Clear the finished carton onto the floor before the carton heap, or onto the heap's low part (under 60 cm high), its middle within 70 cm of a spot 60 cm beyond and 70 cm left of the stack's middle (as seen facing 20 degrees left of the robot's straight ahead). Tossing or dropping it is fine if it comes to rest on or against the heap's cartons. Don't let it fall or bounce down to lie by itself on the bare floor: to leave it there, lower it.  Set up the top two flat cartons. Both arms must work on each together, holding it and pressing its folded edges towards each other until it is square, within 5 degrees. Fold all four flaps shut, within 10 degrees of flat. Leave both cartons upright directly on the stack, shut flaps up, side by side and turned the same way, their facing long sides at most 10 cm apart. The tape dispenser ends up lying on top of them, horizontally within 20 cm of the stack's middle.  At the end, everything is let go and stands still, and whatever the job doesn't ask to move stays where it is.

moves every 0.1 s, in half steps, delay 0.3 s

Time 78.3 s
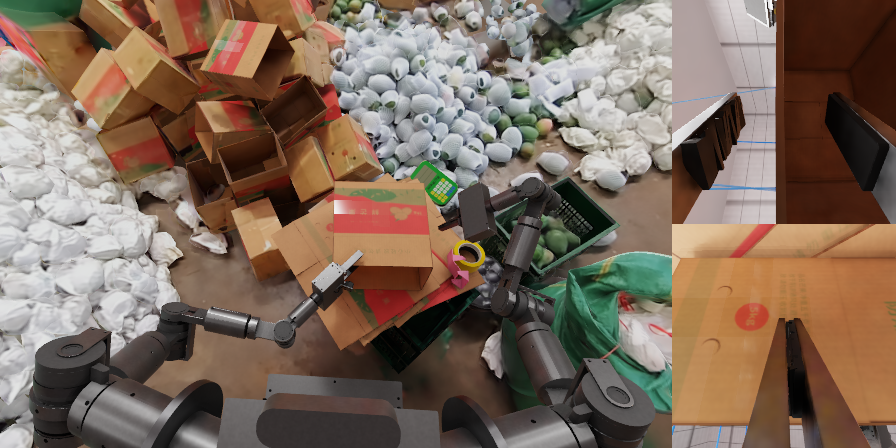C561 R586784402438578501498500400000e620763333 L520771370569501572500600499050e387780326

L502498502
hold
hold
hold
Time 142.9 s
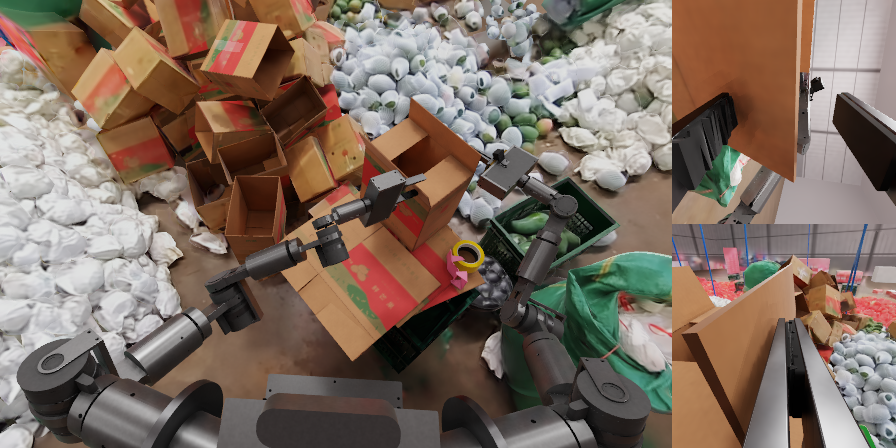C561 R599731442430509571571500570000e627770326 L561728406585516550514401508059e428748338

R485504489498500498500 L523498513502496500500
R490504493 L516498507
R490504493498500496500 L516502505500496500500
R485508489496500496500 L521506511500494500500e518478497
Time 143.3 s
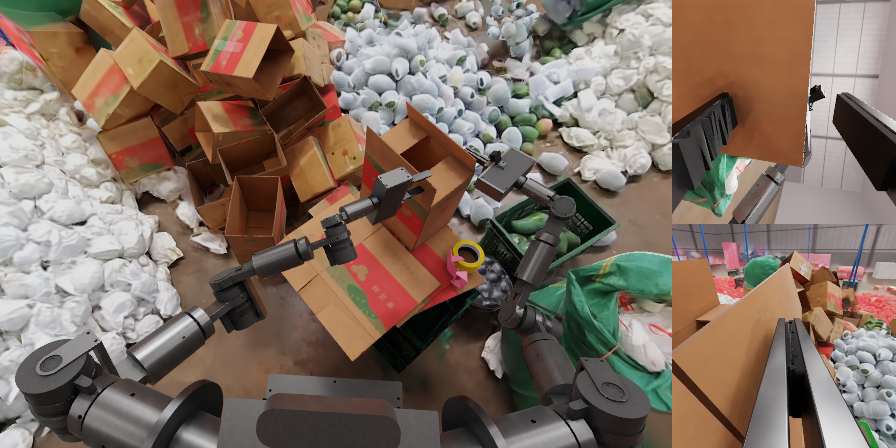C561 R597732439430512571571500570000e626771326 L565727409584516553514401508059e432744337

R485508489496500498500 L521506509500494500500e516476499
R483510487496500496500 L519508509502494502500
R481514485496500494500 L520512507502494500500
R485512489 L516510505
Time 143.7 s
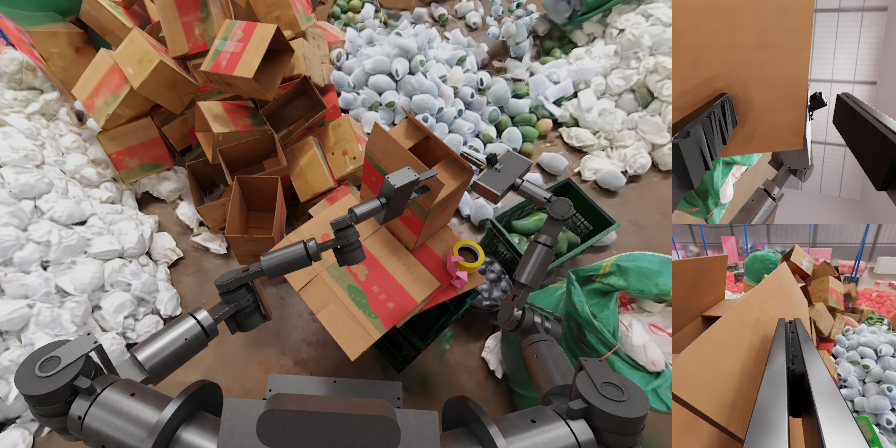C561 R594733437431515570571500570000e625772325 L569729411581516556513401509059e437741335

R487514491496500498500 L512514503500498500500
R485518489494500496500 L510516505e508488498
R487514491 L510514503e502486504
R490518493498500496500 L506514506
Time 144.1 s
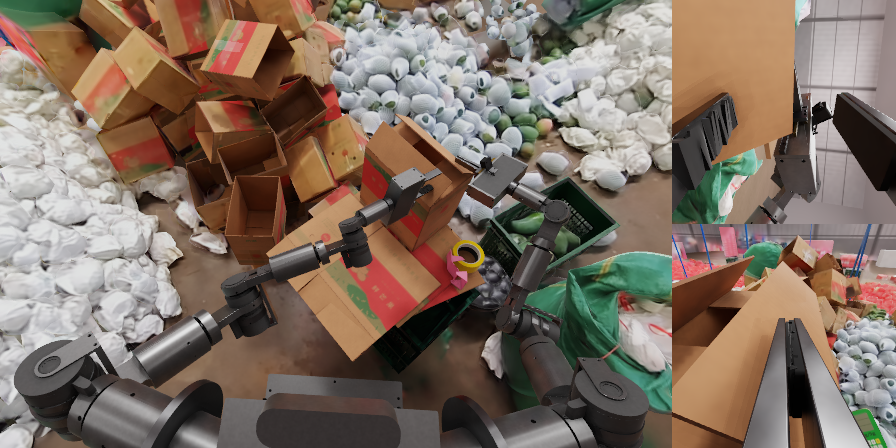C561 R591736435431519570571500570000e624774323 L572731413579516559513401509060e441739332

R487524491496500496500 L508516506
R490518493496500498500 L508514504
R492520494496500496500 L504506502
R492524494496500496500
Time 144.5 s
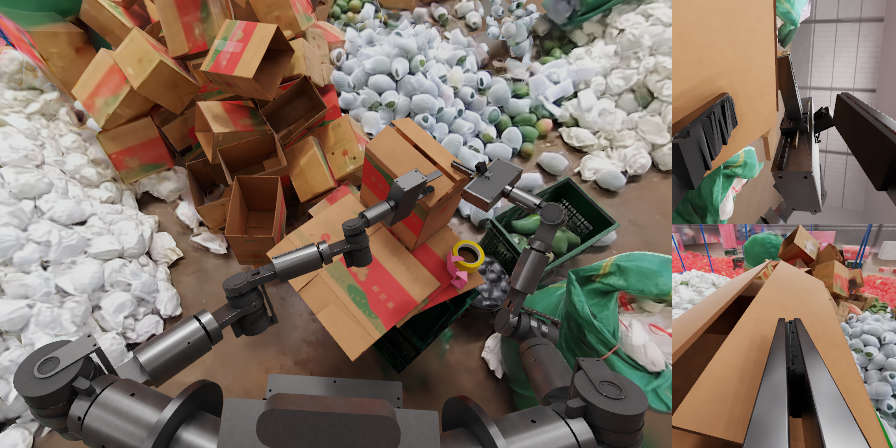C561 R588740433432523569571500570000e624775321 L574735414579516559513401509060e443737331

R494522494496500496500
R496512496 L493498490
L485498481
L483502481
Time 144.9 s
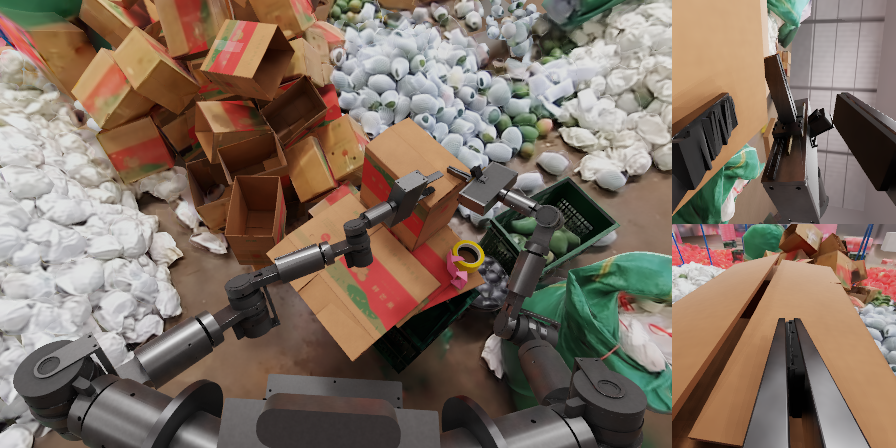C561 R586745431432527569571500570000e624777320 L575736414579516559513401509060e443738331

L483502481
L483500481
L483500483
L483502483e475514513
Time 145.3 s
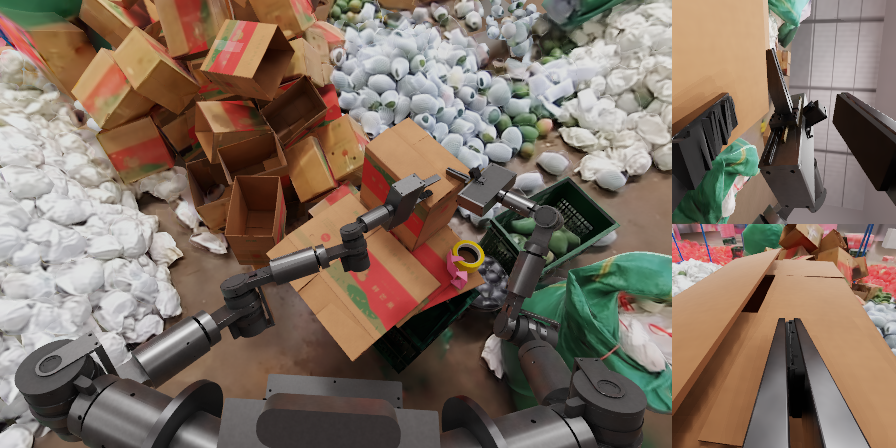C561 R586745431433528568571500570000e624777320 L571736409579516559513401509060e438743333

L483502481e475514513
L483502483
L483500481
L483500481
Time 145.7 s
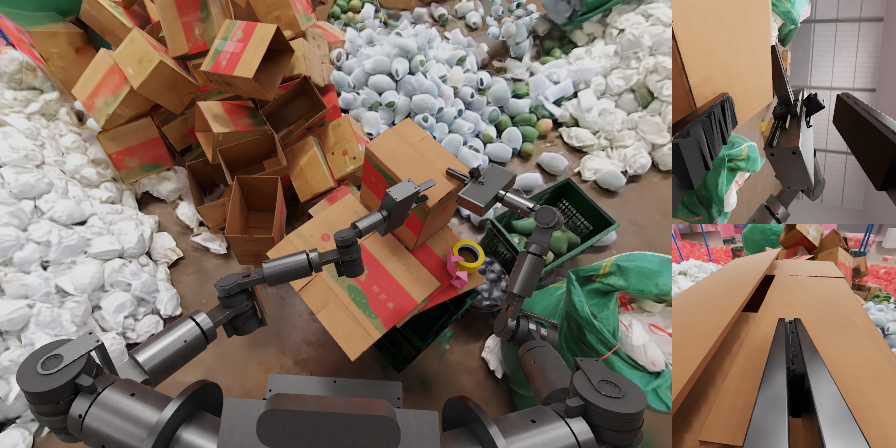C561 R586745431433528568571500570000e624777320 L567736406579516559513401509060e433747334

L485502483
L483502481
L483500481
L485500483
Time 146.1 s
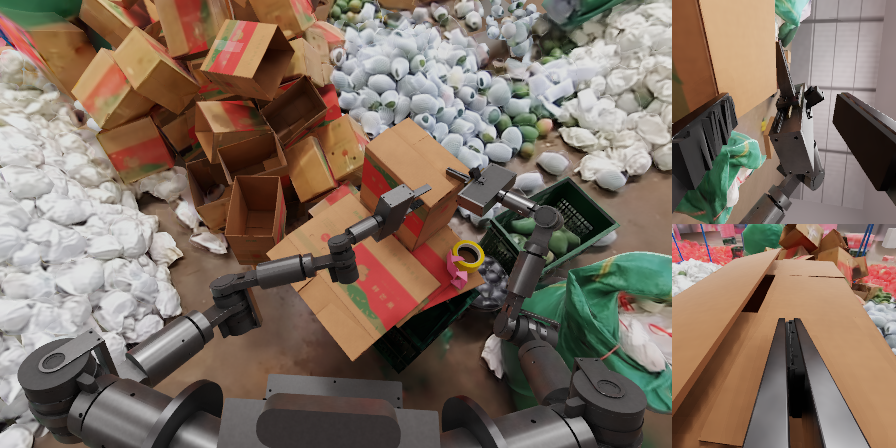C561 R586745431433528568571500570000e624777320 L564736401579516559513401509060e429750335

R500494500500502502500 L489488489
R500490500502504502500 L496478496
R500490500502506500500 L498472498
R500490500 L498472496
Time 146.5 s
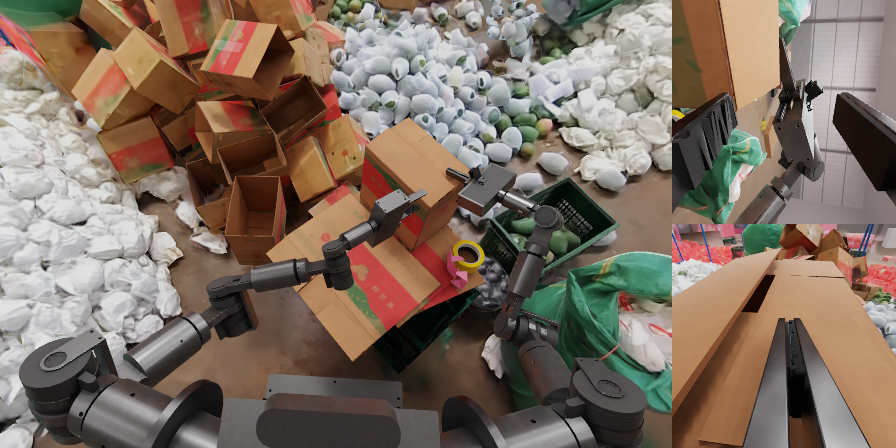C561 R586744431433527569572500570000e623777320 L561734398579516559513401509060e427752336

R500488500500504502500 L498472496
R502490500502506502500 L498476498
R500492500 L498476498e495478516
R500490500500504500500 L498472498e495476518
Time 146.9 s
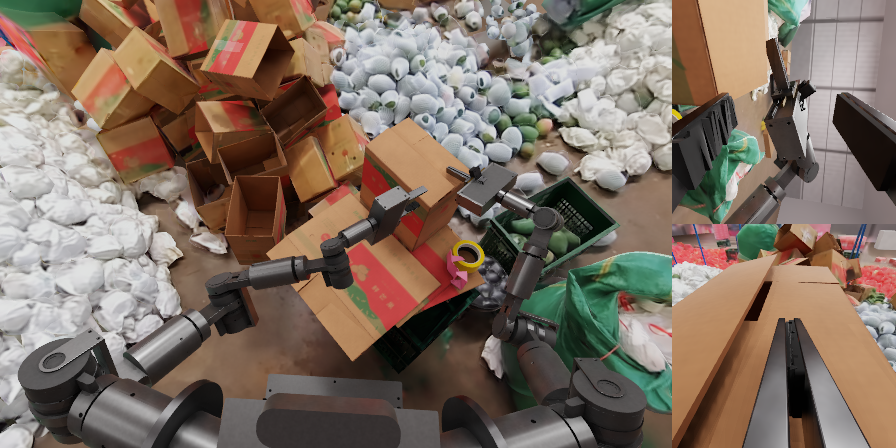C561 R586742431435526572574500567000e622777319 L560729397579516559513401509060e427750337

R500488502500506500500 L498472498
R500490500502506502500 L498476496
R500490500 L498476498
R500492500500502500500 L498478498
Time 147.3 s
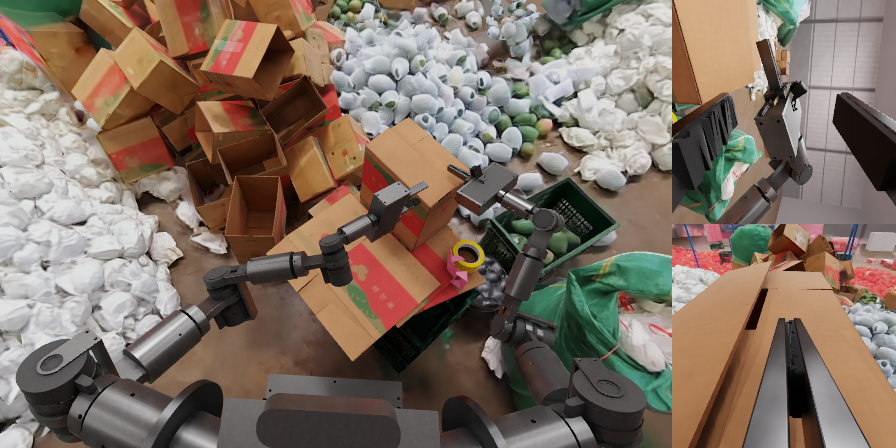C561 R587740431438526574577500564000e621778319 L559724397579516559513401509060e426746340

R500492500500504500500 L498482498
R500494500 L500484498
R500494500500502500500 L500486498
R500494500 L500486498e495482512
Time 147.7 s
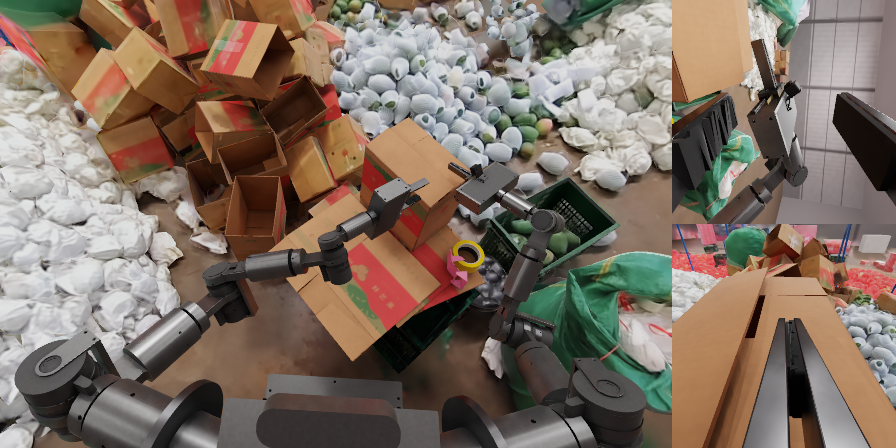C561 R587738431440525576579500562000e620778319 L559720396579516559513401509060e426744341

R498494500502502500500 L500486498e495482512
R500496500 L498488500
R500498500500502502500 L498490500
R500496500 L498490500
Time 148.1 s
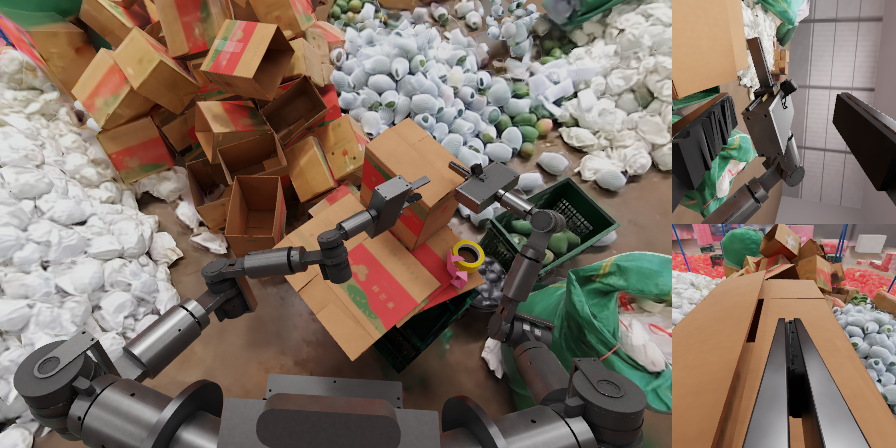C561 R587737432442524577580499560000e619778319 L559717396579516559513401509060e426741343

R500496500 L500490500
R500496500500502500500 L500492500
L500494498
R500498500 L500494498
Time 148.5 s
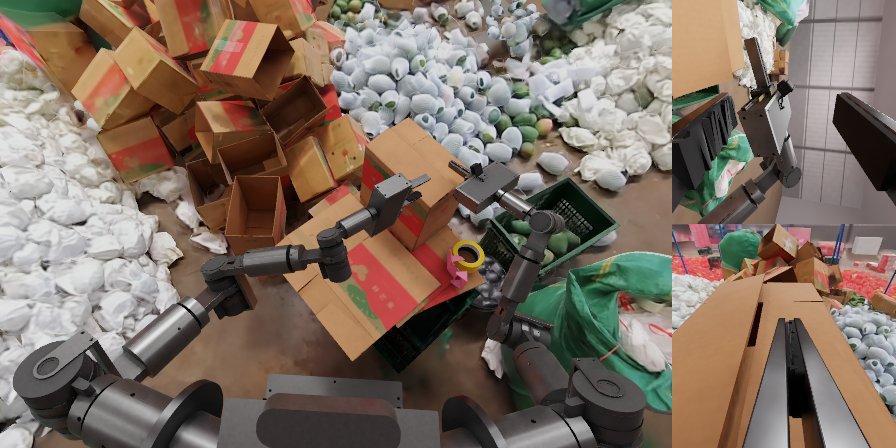C561 R586736431442524578580500559000e619778319 L559715396579516559513401509060e426740344

L500494500
R500498500500502500500 L500494500
R500496500 L500494498
L500494498e496488508
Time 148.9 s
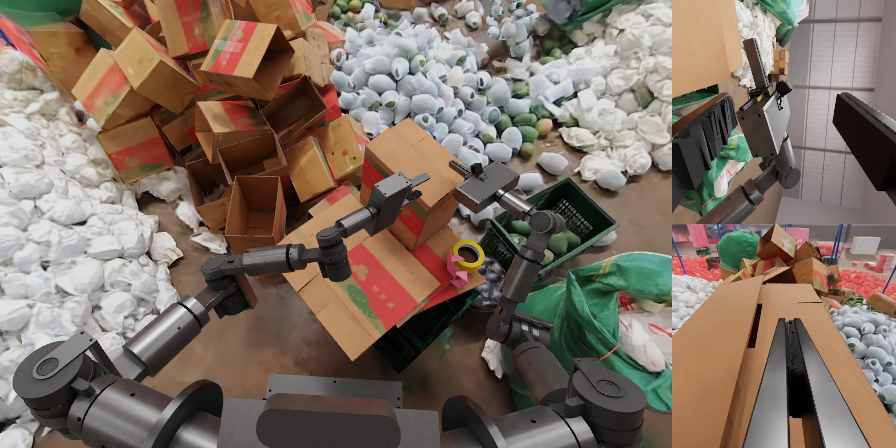C561 R587736431443524578581500559000e619778319 L558714396579516559513401509060e426739344

L500494500e496488508
R500498500 L498494502
R500496500500502500500 L500494500
L500494500
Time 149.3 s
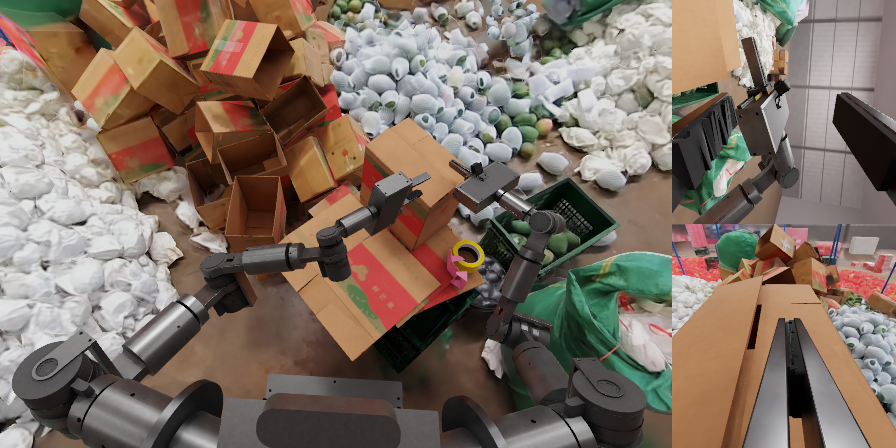C561 R587736431443524579581500558000e618778319 L558712395579516559513401509060e426738345

R500498500 L500494500
R500496500500502500500 L500494498
L500496498
hold
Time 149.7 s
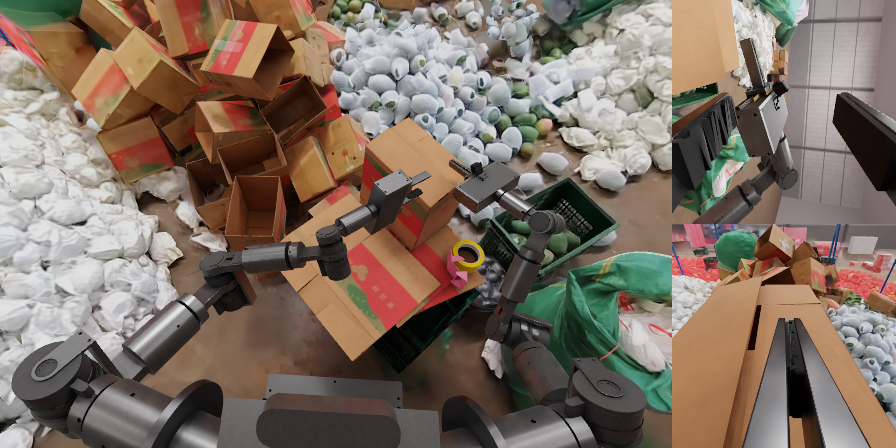C561 R587735431444524579582500558000e618778319 L558712396579516559513401509060e426737345

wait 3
R481500487502500500500e463504490
R443502455e388506470
R426514430498500498500e341500451
R445518443496502500500e375494453
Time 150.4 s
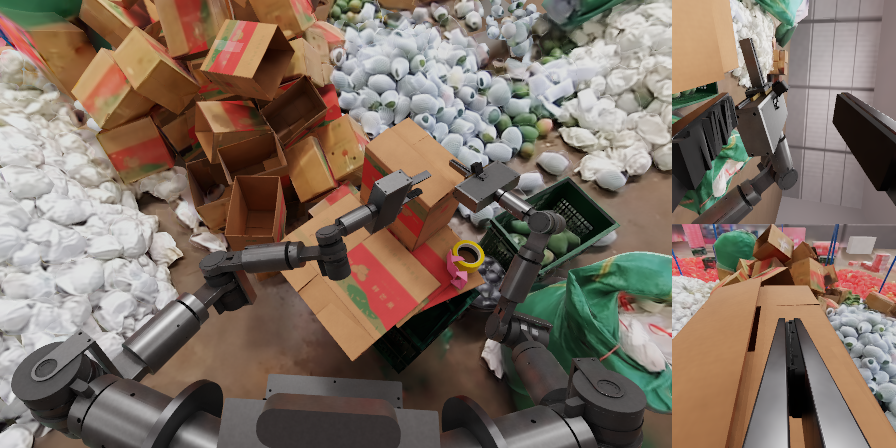C561 R585735430445523580582499557000e611778317 L558711395579516559513401509060e426737345

R477508475e449498477
R496502494
hold
hold
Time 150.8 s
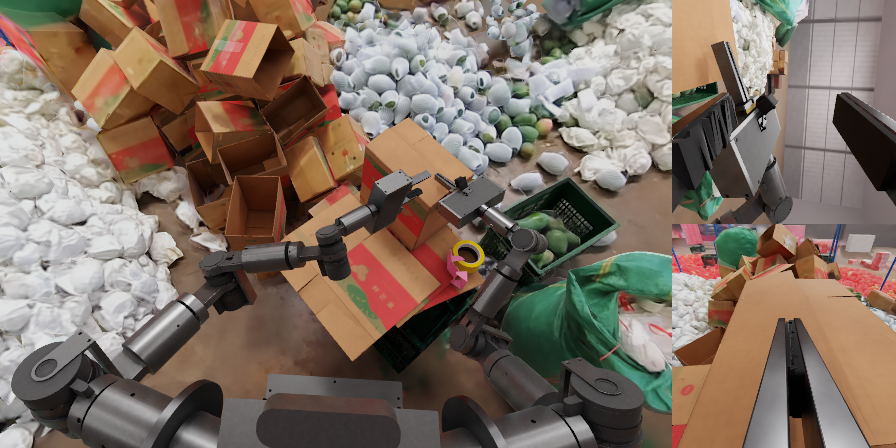C561 R574737420445525580583500556000e592778310 L558711395579516559513401509060e426737345

hold
R502512502
R506524506
R506524504
R506522504498500498500
R506526506496500498500
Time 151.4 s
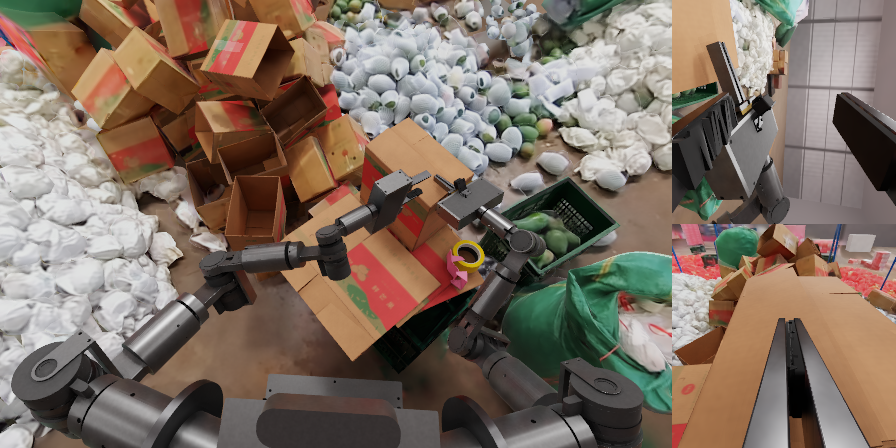C561 R575740420445525580583500556000e591779309 L558711395579516559513401509060e426737345

R506522506
R504510502
hold
R515474489
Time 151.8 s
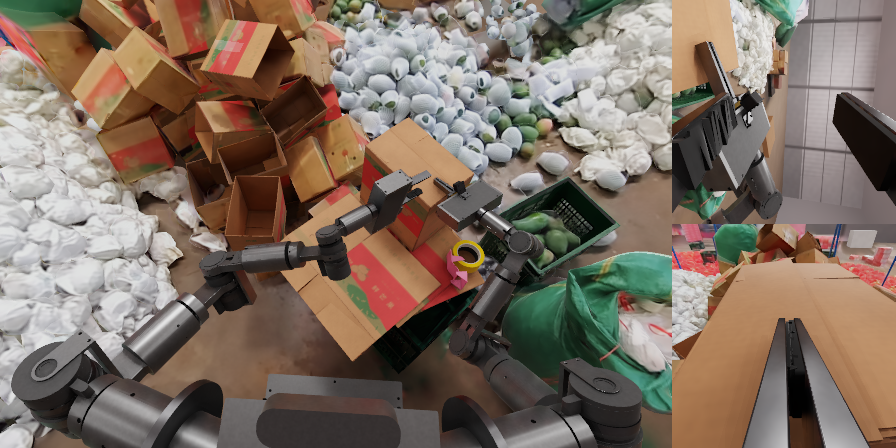C561 R576745421446527580583500556000e592780308 L558711395579516559513401509060e426737345

R533446478
R541436480
R541436480
R523462489
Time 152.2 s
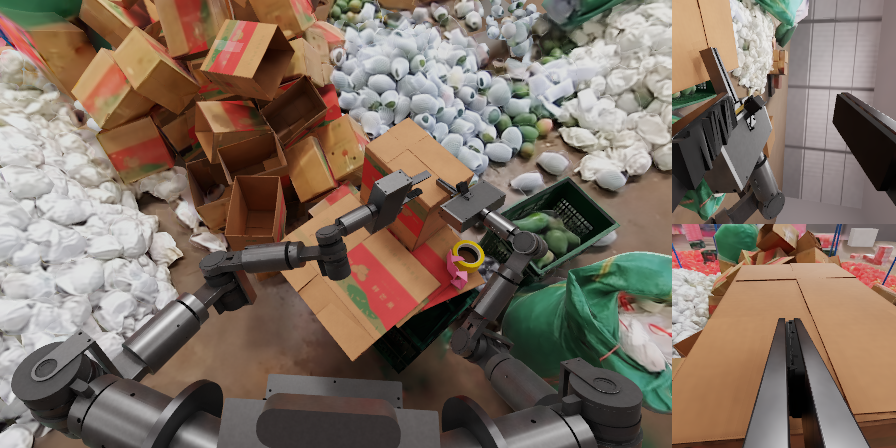C561 R579740418445527579582500557000e594779311 L558711395579516559513401509060e426737345

R506490500
hold
hold
L500504500e502504498
